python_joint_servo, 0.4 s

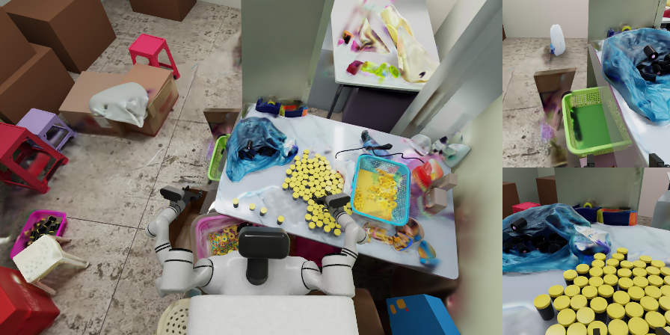R joints -1 120 -59 -95 -126 -64 127, 428 -323 125, 79 23 -57, 28 -96 1, 64. L joints 1 -121 60 96 125 64 -130, 428 303 125, 78 -26 -57, -30 -95 2, 64. Camera -142 38 1332, 51 -1 -86, 2 -100 3
right.servo_j([-0.013, 2.091, -1.032, -1.656, -2.191, -1.114, 2.217])
right.gripper.move(0.064)
left.servo_j([0.014, -2.111, 1.056, 1.672, 2.189, 1.115, -2.275])
left.gripper.move(0.064)

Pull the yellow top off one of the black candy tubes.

right.servo_j([0.046, 2.050, -1.101, -1.716, -2.250, -1.228, 2.276])
right.gripper.move(0.045)
left.servo_j([0.013, -2.086, 1.077, 1.634, 2.139, 1.144, -2.196])
left.gripper.move(0.045)
